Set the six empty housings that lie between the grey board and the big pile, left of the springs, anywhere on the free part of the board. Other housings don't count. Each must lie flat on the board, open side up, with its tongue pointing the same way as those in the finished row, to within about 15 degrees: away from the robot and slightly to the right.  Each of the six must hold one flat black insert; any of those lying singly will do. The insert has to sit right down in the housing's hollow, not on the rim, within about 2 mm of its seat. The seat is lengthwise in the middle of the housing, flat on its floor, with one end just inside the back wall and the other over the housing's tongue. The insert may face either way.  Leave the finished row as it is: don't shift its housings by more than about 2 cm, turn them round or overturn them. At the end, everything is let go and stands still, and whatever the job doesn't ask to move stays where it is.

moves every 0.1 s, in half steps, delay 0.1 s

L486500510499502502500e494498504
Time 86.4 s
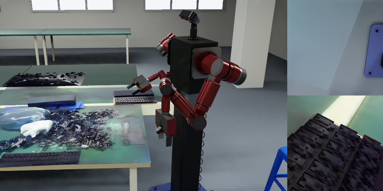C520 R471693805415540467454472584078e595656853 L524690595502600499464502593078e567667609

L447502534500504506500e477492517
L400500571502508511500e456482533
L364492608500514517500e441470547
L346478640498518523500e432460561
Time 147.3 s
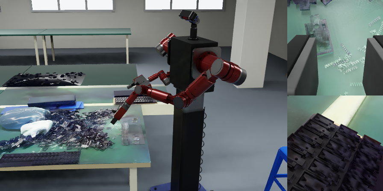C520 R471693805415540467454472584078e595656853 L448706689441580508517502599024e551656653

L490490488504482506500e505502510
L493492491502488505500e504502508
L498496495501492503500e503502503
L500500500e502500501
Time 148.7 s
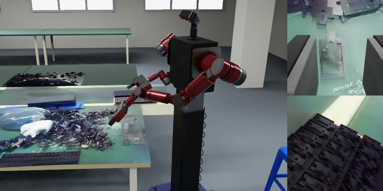C520 R471693805415540467454472584078e595656853 L443708687437577503504499600024e549653653

L490518499498502499500
L489518500
L490518499
L492516499e487484495
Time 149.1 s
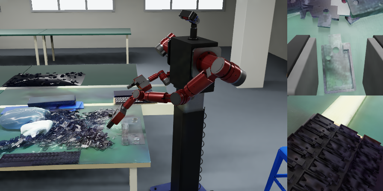C520 R471693805415540467454472584078e595656853 L441712687437578503505500600024e546650653

L494510500
L497502497499502502495
L500500500500500500495
L501504498500500500495
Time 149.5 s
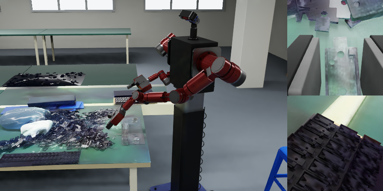C520 R471693805415540467454472584078e595656853 L440714687437577504505500600021e545648652

L500500500500500500495
L501502498498500499495
L500500500500500500495
L500500500500500500495
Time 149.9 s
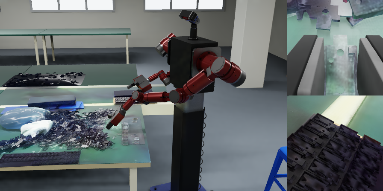C520 R471693805415540467454472584078e595656853 L440714687437577503505500600017e544648652

L500490500500500500508
L500478500
L504474501
L508474503
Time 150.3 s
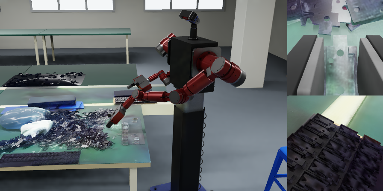C520 R471693805415540467454472584078e595656853 L440711687437577503505500600017e545648652

L508476503
L508476503
L505486504
hold
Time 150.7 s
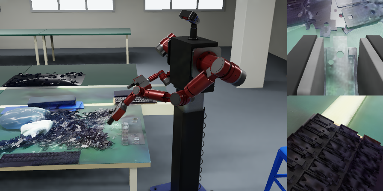C520 R471693805415540467454472584078e595656853 L442706687437577503505500600017e546651651

hold
hold
L509502505e506506502
L536510519498500495500e517522510
L570518536497500490500e535538521
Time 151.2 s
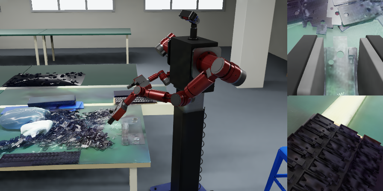C520 R471693805415540467454472584078e595656853 L444706688437578503505501600017e548653652

L595516549498498489500e551550531
L612514549501494485500e561552537
L616508544503492486500e565548538
L609502533503492486500e562540535
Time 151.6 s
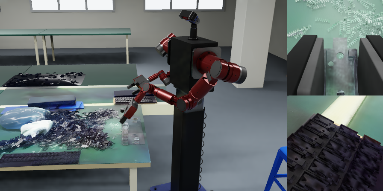C520 R471693805415540467454472584078e595656853 L464708696444583499502502600017e558662657

L592498522505492487500e551530529
L555498513505496493500e532516518
L521500506e514506507
L504502501
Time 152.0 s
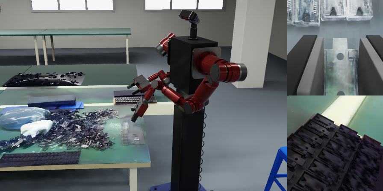C520 R471693805415540467454472584078e595656853 L480708700450587498497500600017e567667663

hold
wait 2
L502506501
L504514499
L504518499
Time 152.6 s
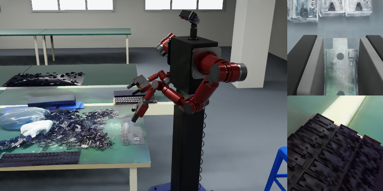C520 R471693805415540467454472584078e595656853 L480709700450587499497500600017e568668663

L504518499
L503510499
L502510501
L500512500
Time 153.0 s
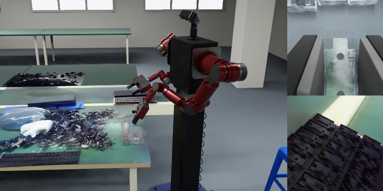C520 R471693805415540467454472584078e595656853 L481712700451587499497500600017e569669662

L501510498e509500510
L500506500500498500514e507500511
L501504503501498498506
hold
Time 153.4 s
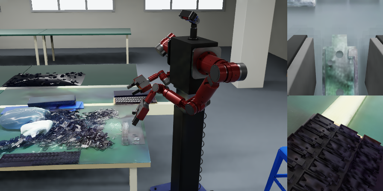C520 R471693805415540467454472584078e595656853 L481714700451587498497500600026e570669663

hold
hold
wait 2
L500488500
L500478500
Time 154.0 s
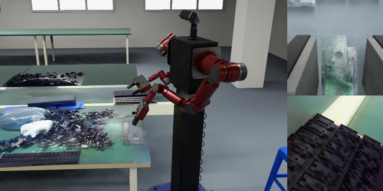C520 R471693805415540467454472584078e595656853 L481713700451587498496500600024e569669663

Re500500500 L499484502e495498496
L504484501
L507478498
L504486499
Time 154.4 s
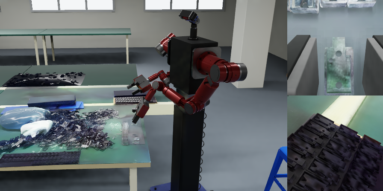C520 R471693805415540467454472584078e595656853 L482709700451587498496500600024e569668663

L501496503
hold
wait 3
L496504494498504499500e496498494
L481510481496512494500e480492484
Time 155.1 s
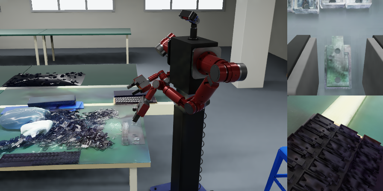C520 R471693805415540467454472584078e595656853 L482708700451587498497500600024e568668663

L462512463491520488500e459480473
L448508450490526488500e443470465
L438496442494530487500e437460456
L434482440498530489500e435452456
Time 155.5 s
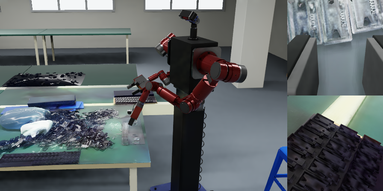C520 R471693805415540467454472584078e595656853 L474711693459591502515505599024e560663657

L434468447503528492500e438448459
L441460456506526496500e449450465
L454460469504520499500e463458474
L471472481504510501500e476472483
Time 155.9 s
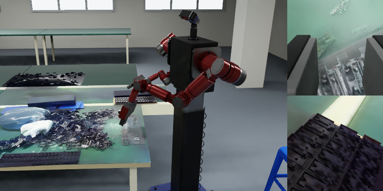C520 R471693805415540467454472584078e595656853 L463705683466593512536501593024e548654650

L488488492e490490492
L497498497
hold
hold
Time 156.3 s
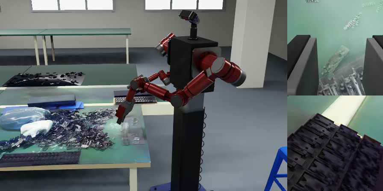C520 R471693805415540467454472584078e595656853 L460703681466593514539500592024e546651648

hold
L497508501
L495516502
L495520502
L495522502e491490484
L493522502e488490481
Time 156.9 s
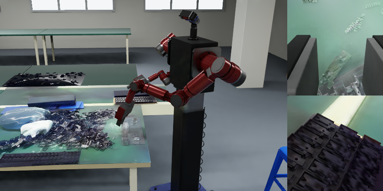C520 R471693805415540467454472584078e595656853 L459706682466593515539500592024e546651647

L491522495
L494522500
L495520502
L495520502
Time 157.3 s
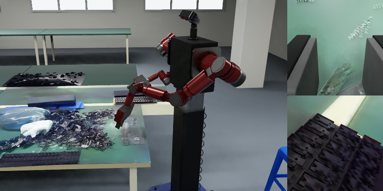C520 R471693805415540467454472584078e595656853 L458711682466593514539500592024e544649645

L497520503e490488492
L497514501e490488488
L498508495
L496502494500496500500
